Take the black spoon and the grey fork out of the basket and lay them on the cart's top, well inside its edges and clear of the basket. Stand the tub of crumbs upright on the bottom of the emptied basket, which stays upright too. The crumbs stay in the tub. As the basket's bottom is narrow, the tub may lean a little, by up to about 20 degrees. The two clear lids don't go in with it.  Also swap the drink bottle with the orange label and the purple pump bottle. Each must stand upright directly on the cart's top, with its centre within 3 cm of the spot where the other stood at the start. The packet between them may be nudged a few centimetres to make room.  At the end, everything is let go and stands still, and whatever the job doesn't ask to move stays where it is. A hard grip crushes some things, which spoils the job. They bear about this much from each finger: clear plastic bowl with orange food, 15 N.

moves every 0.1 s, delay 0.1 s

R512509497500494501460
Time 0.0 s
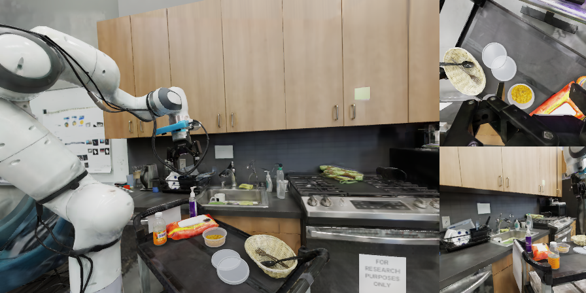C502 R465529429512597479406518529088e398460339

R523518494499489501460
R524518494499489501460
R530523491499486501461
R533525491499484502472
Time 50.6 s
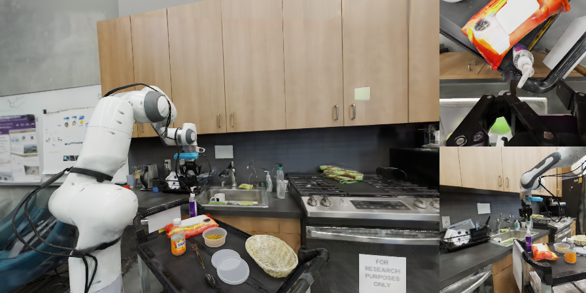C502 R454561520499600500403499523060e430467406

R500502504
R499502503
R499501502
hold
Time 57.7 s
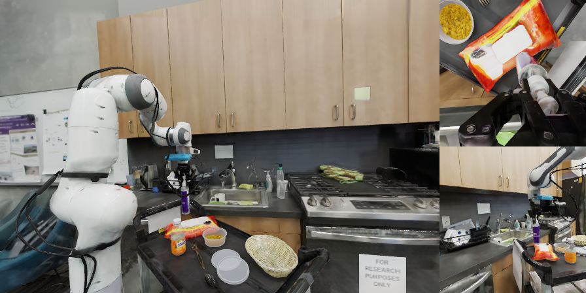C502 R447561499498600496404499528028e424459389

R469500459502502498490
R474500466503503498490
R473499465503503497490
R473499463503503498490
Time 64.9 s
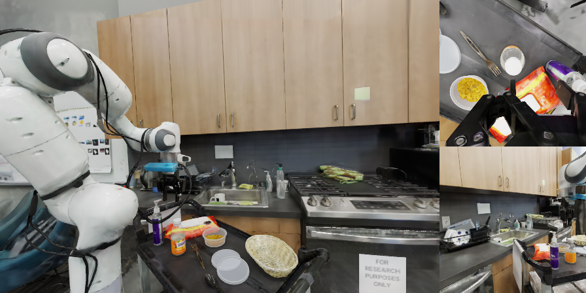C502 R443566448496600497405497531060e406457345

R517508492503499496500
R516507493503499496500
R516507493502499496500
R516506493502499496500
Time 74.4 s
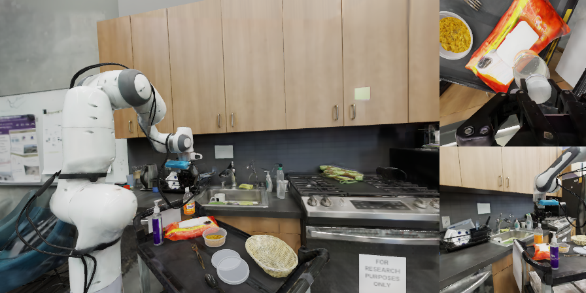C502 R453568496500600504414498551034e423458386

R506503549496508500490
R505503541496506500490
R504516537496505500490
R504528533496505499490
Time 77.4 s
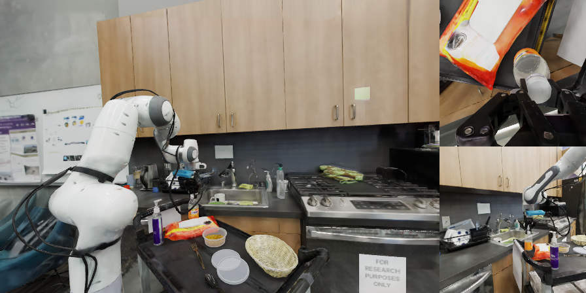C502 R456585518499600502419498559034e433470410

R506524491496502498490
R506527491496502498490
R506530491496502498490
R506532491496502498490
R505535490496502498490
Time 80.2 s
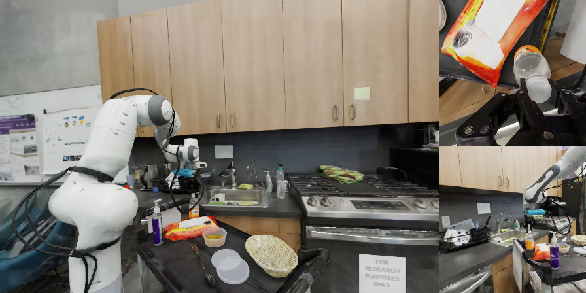C502 R458583517501600502420499560034e433470409

R498499499
R498499500
hold
hold
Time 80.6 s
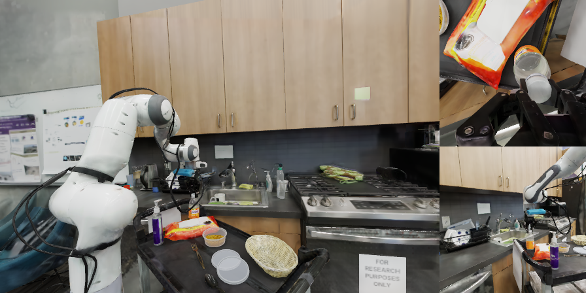C502 R458583516500600501420500560034e433470408

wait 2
R502504501502500497490
R503507501504500493490
R503511501504500493490
R501514500504501495490
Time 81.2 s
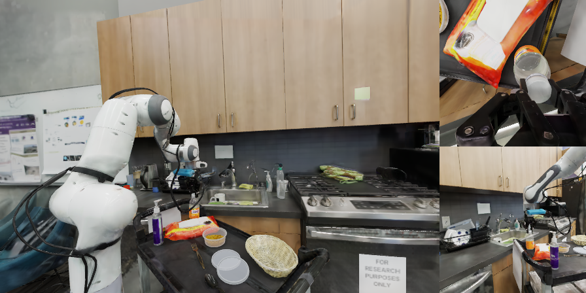C502 R459584516502600502419500559034e433470408

R499513499503501496490
R500512500502501497490
R501512501502501497490
R501513502502501497490
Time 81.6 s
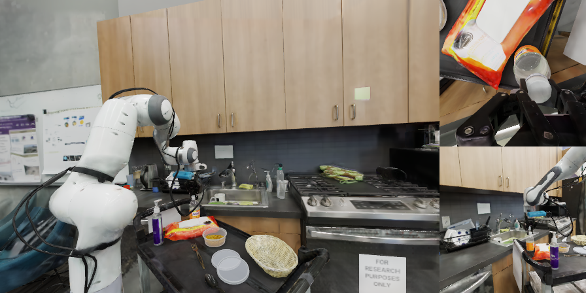C502 R458586516503600503419501559034e433470408

R502512503502501497490
R502511503502502497490
R502509504502502497490
R502508504502501497490
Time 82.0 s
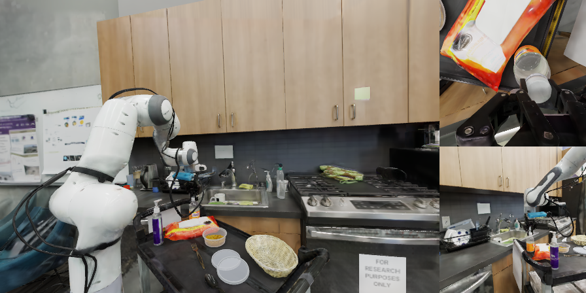C502 R458588515503600503419500559034e433470409

R502507504502501497490
R502507504502501497490
R502507503
R501505502
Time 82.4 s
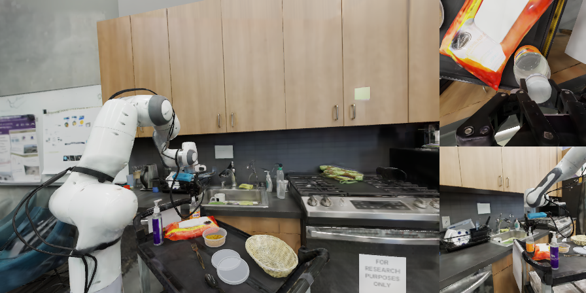C502 R458588516504600504420501559034e433470409

R501502501
hold
hold
hold
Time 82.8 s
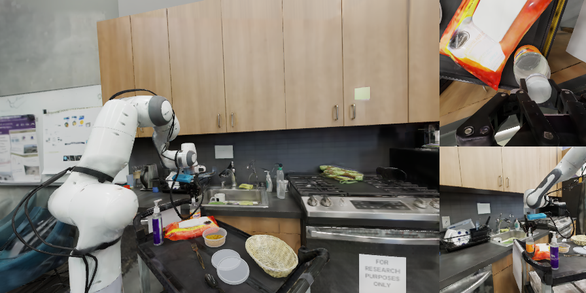C502 R458590516506600505420501560034e432470410

hold
hold
hold
hold
R499499500500500500526
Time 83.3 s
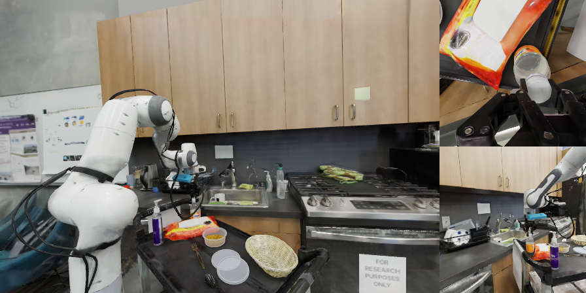C502 R459590516506600505420501560034e432470410

R499499500500500500526
R499499500500500500526
R499499500500500500517
R499499500500500500508
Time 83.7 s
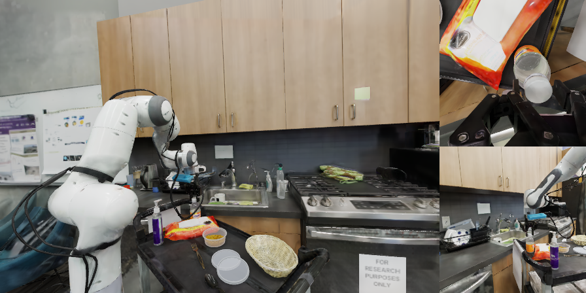C502 R459590516506600505420501560056e432470410

hold
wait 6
R500486500501501502500
R500472500502502503500
R507464486504504507500
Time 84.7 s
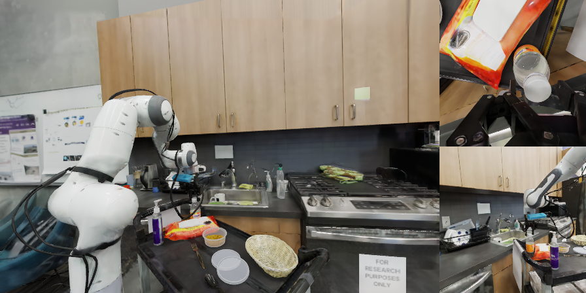C502 R459588517506600506420501560060e432470409

R515461471506505510500
R521474457505505511500
R524488448505504510500
R521499447504503509500
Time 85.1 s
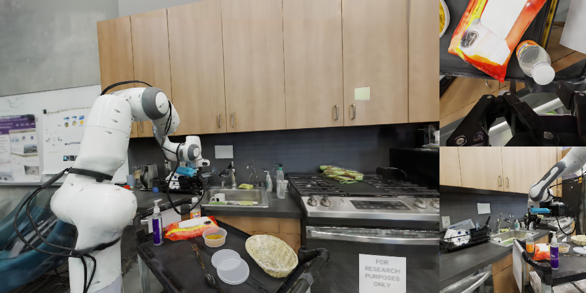C502 R463579514500599511424493564060e432466402

R518507450505502508500
R517511453506502507500
R518511456506502507500
R519513456506502507471
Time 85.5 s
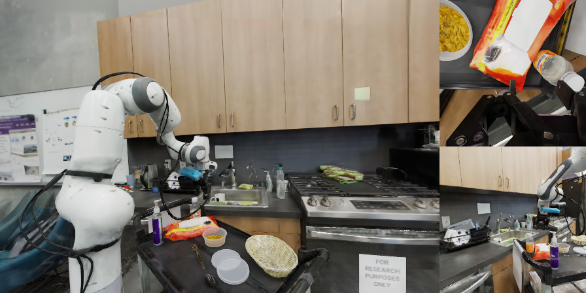C502 R471580498492599515428484567060e431461393

R521514457506502506471
R521514458507502506474
R522515459507503506485
R522516459507503506495
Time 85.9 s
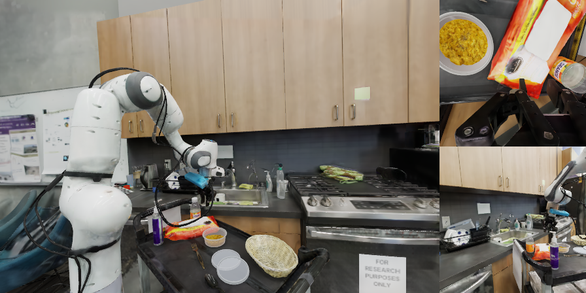C502 R477585486486597520432476569033e432460389

R522516460506503505500
R522516460506503505500
R522516461507503505500
R523515462507503505500
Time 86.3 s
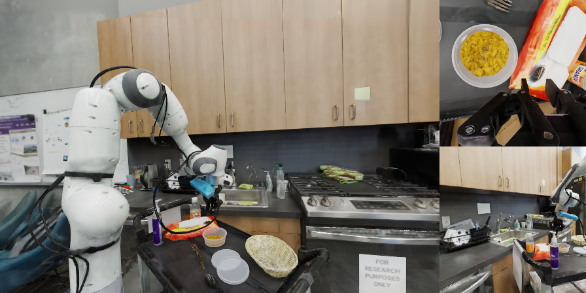C502 R484591474481595525436469570031e434460386

R524515461507503505500
R523516462507503506500
R521516465506503506500
R515512475505501505500
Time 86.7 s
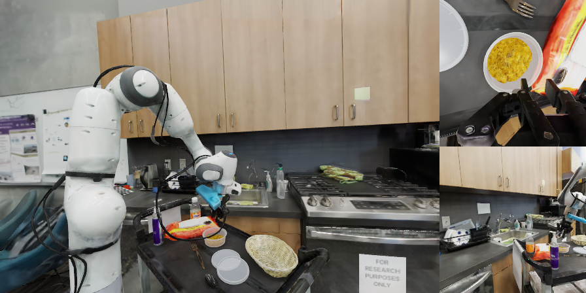C502 R491595462478593530441462571031e436460385

R513511480505501505500
R511510485505501505500
R510509486504501505500
R510509487504500504500
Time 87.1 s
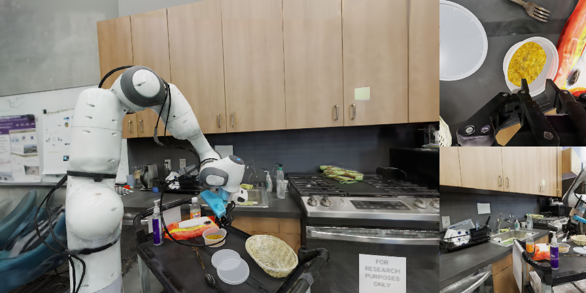C502 R494599455475591533444458571031e439460384

R509507489504500503500
R508506492504500503500
R508505493504500503500
R508505494504500503500
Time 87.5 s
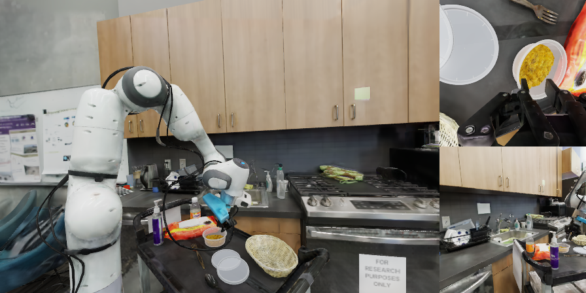C502 R496600451474590534445457571031e441461384

R508504494504500503500
R508504495504501503500
R507503498504500502500
R506502500503500502500
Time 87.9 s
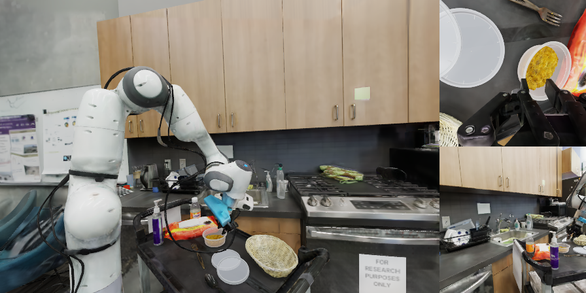C502 R497602449472589536446455571031e442461384

R505501502503500502500
R505501503503500502500
R505501503503500502500
R505501503503500502500
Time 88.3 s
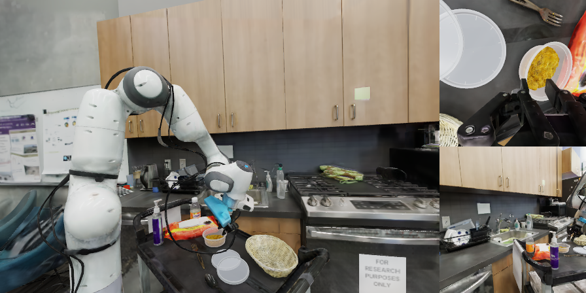C502 R497602448472589536447455571031e442461384

R505501502
R505501502
R503501501
hold
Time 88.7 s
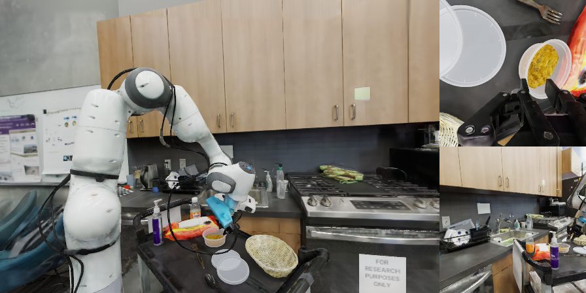C502 R499602449471588538448452570031e444462384

hold
hold
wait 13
R497510505
R495522509500500499500
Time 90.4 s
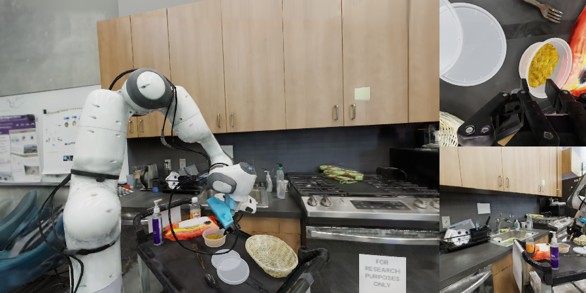C502 R499602449470588538447452570031e444462384

R493534511
R493546511
R495545508
R497541505
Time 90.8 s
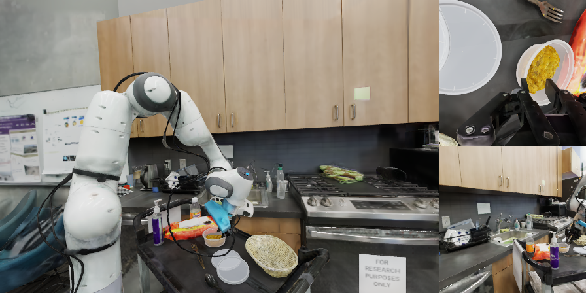C502 R496608452470587539448451570031e447464387

R502528504
R506517504
R508510504
R508506504
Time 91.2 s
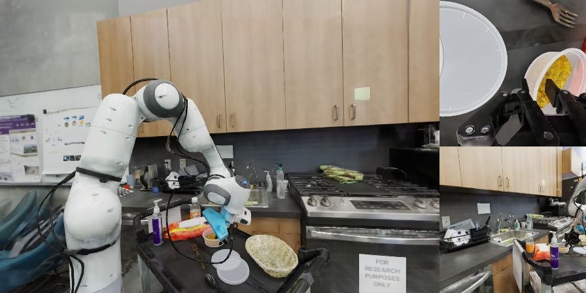C502 R493615452469587538448451570031e450467391

R508506503500500498480
R506506502500500498480
R503506501500500499483
R501505500500500500493
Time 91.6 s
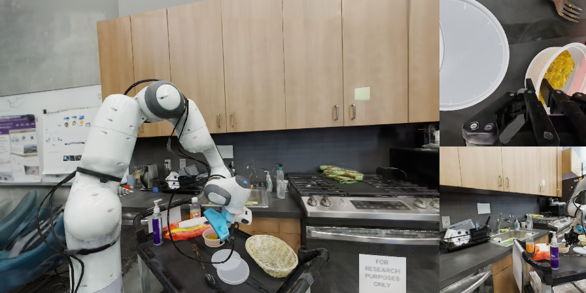C502 R495616453471588538447452570014e451468392

R500502500
hold
hold
hold
